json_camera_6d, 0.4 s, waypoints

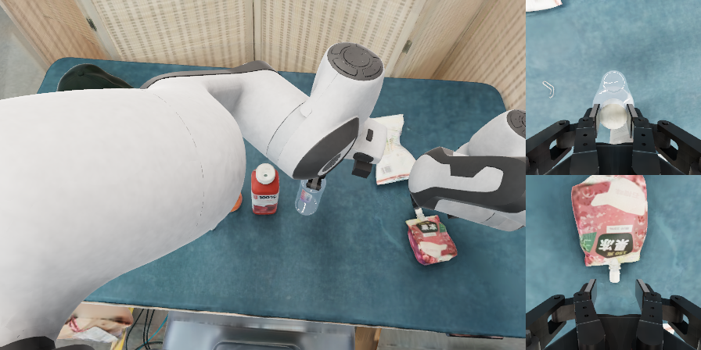R 389 65 789, -1 42 91, -100 6 -4, 45. L 110 -1 698, 0 42 91, -31 86 -40, 29. Camera 813, 0 -42 -91
{"right": {"position": [0.389, 0.065, 0.789], "rotation": [0.070, 0.905, -0.420, -0.997, 0.059, -0.039], "gripper": 0.045}, "left": {"position": [0.110, -0.001, 0.698], "rotation": [0.950, 0.285, -0.128, -0.312, 0.864, -0.396], "gripper": 0.029}}

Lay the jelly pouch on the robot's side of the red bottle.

{"right": {"position": [0.390, 0.081, 0.824], "rotation": [0.069, 0.905, -0.419, -0.998, 0.058, -0.038], "gripper": 0.045}, "left": {"position": [0.110, -0.003, 0.691], "rotation": [0.952, 0.280, -0.123, -0.306, 0.864, -0.400], "gripper": 0.060}}
